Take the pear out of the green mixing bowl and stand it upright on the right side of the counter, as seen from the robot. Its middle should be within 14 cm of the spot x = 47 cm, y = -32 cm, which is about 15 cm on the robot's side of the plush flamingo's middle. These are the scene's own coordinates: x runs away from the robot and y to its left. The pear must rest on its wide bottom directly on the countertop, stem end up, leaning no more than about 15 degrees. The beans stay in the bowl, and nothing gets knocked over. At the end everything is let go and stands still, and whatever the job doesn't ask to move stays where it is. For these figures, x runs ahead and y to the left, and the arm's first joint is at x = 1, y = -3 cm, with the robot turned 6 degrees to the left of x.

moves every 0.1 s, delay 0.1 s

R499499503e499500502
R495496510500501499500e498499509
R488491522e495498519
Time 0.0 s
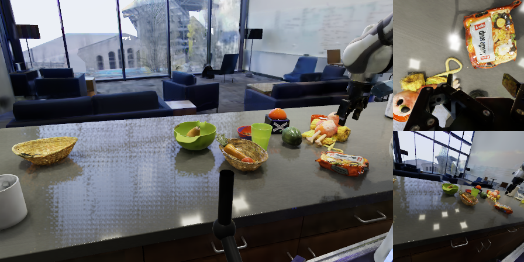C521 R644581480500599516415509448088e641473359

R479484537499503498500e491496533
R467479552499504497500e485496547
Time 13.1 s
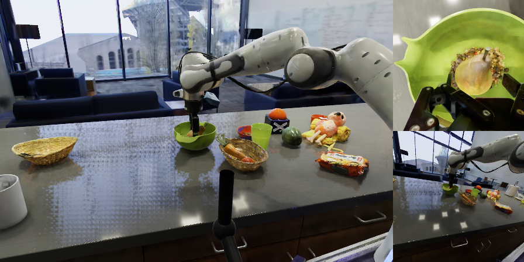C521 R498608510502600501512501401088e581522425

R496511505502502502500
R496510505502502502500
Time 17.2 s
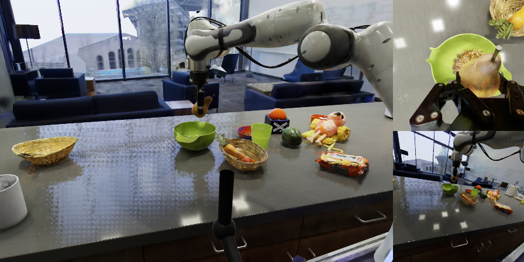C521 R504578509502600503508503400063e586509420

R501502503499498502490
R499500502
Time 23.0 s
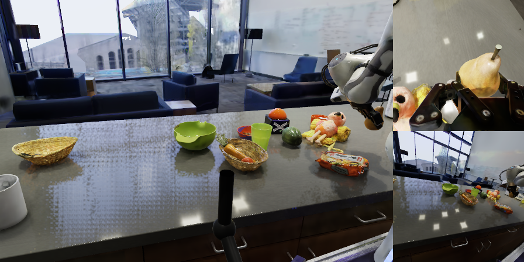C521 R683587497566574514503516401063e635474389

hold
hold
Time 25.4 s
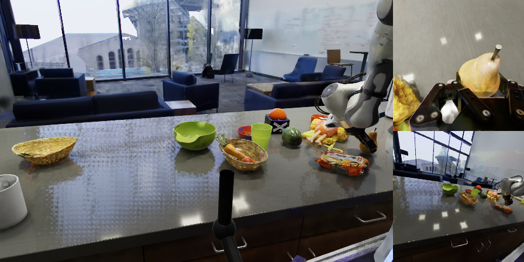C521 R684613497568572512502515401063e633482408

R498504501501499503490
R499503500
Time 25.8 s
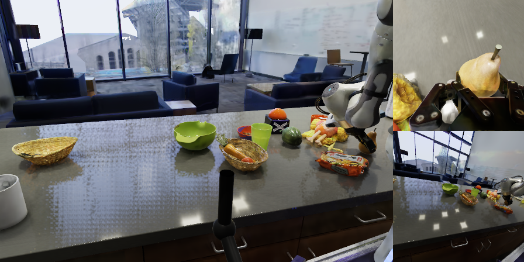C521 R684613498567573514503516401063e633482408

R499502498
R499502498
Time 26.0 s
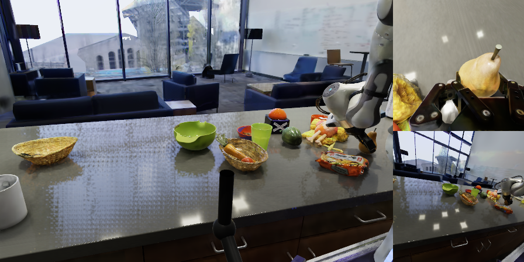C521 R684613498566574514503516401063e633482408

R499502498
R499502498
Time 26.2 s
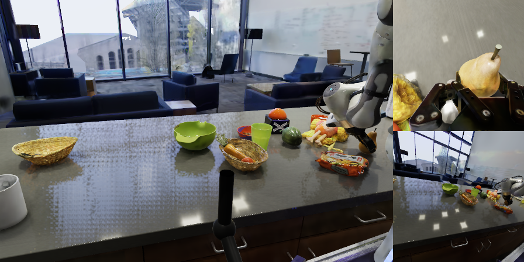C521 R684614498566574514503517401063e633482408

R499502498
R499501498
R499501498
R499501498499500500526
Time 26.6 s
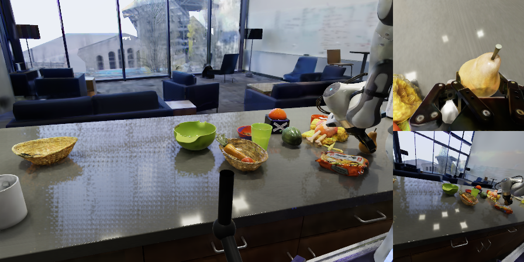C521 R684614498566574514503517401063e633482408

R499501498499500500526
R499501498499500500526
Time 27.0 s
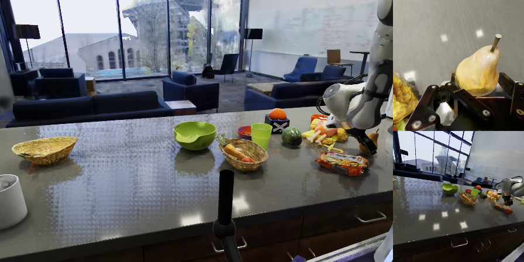C521 R684615497566574513503516401078e633482408

R500496503
R501496503
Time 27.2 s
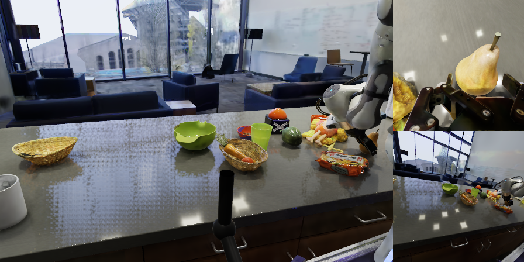C521 R683615497566574513503515401088e633482408

R501496503
R501496503
R501496502
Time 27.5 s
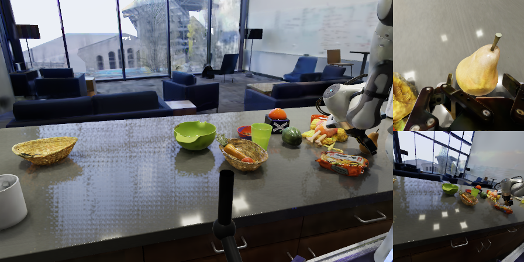C521 R683615497566574514503516401088e633482408

R500497501
hold
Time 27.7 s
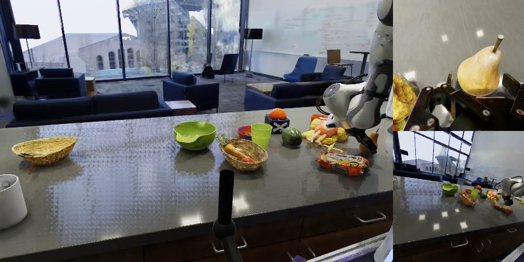C521 R684614498566574514503516401088e633482408

hold
R483481495
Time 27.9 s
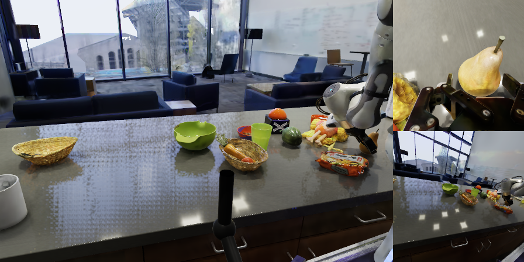C521 R684614498566574514503516401088e633482408

R467463491
R454446487
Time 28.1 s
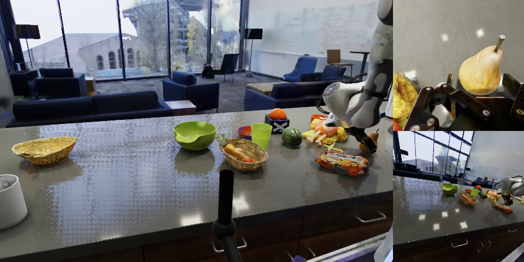C521 R682613498565575514503516401088e633481407

R446437481
R460453479
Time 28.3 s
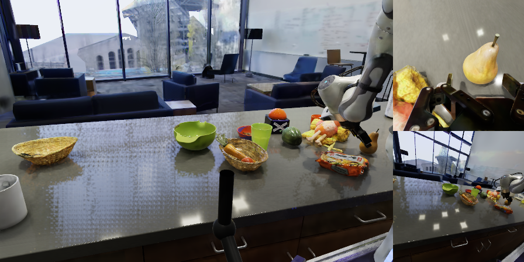C521 R675605499565575514503516401088e632479402

R477472480
R493491482
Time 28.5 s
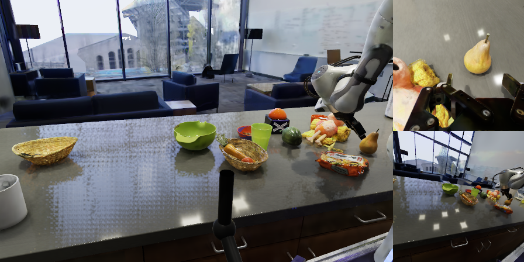C521 R668597498565574515503517402088e631476395

R500502486
R501505489
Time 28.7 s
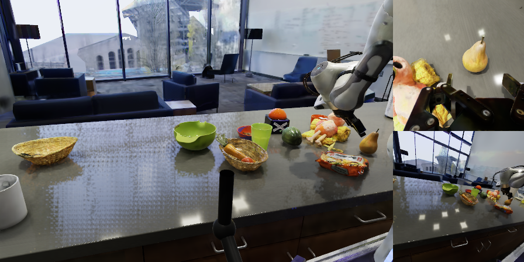C521 R667595496565574516504517402088e631475392

R501504491
R500502494
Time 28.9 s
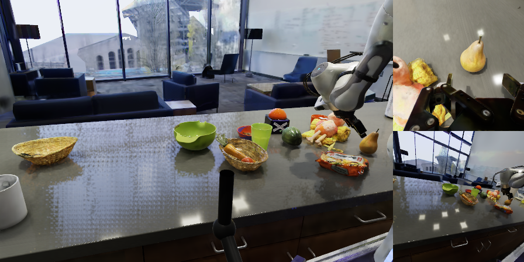C521 R667595495565574515503516401088e632475392

R500500497
hold
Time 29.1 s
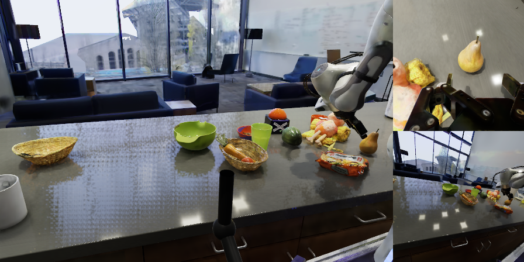C521 R668596494565574514503516401088e632475392

hold
hold
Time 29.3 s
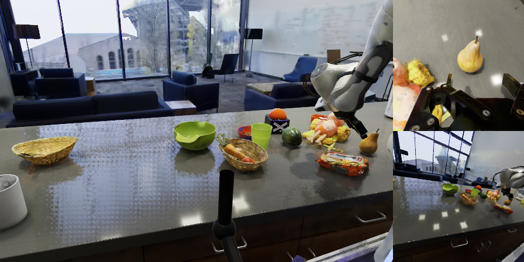C521 R667596494566574513503515401088e631475392

hold
hold
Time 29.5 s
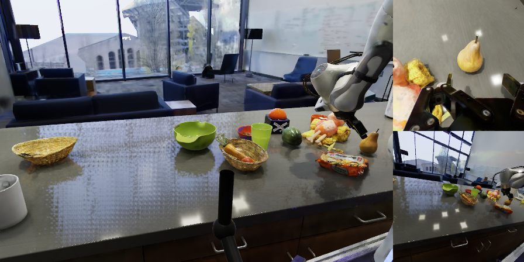C521 R667596494566574513503515401088e631475392

hold
hold
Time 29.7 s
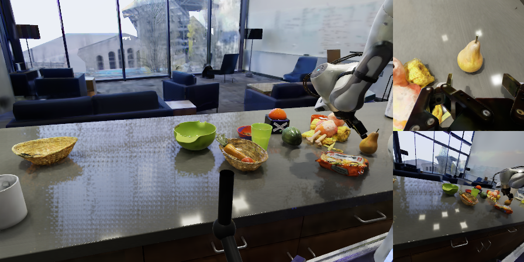C521 R667596494566574513503515401088e631475392

hold
hold
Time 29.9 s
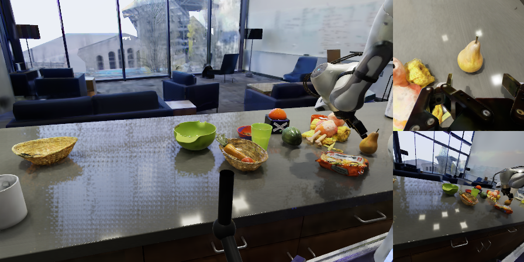C521 R667596494566574513503515401088e631475391

hold
hold
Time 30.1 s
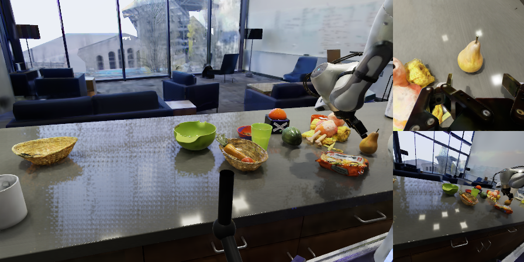C521 R667596494566574513503516401088e631475391

hold
hold
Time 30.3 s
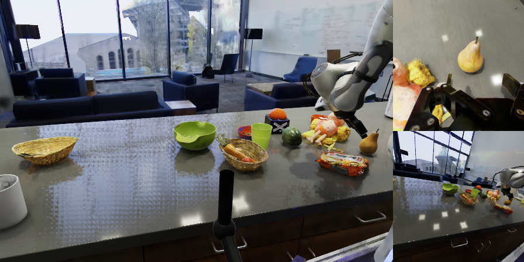C521 R667596494566574513503516401088e631475391

hold
hold
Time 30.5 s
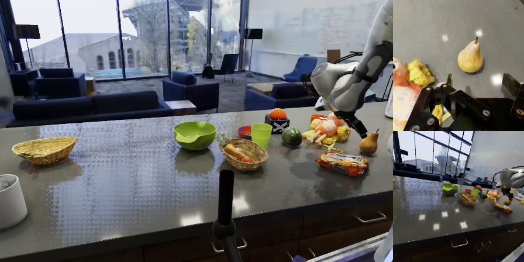C521 R667596494566574513503516401088e631475391

done
